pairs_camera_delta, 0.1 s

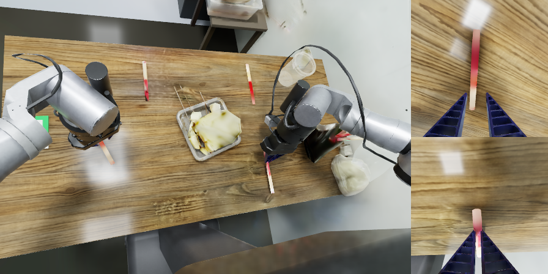R 221 83 812, -25 54 81, 95 -5 32, 10. L -295 9 651, -29 22 93, 77 -52 37, 33. Camera 734, 30 -23 -93

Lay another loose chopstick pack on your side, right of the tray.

R: position x=-1 y=+3 z=+7 rotation rx=-0.1 ry=+0.1 rz=-0.1 grip=-10 | L: position x=-5 y=-2 z=+3 rotation rx=-0.6 ry=+0.0 rz=+1.9 grip=+1
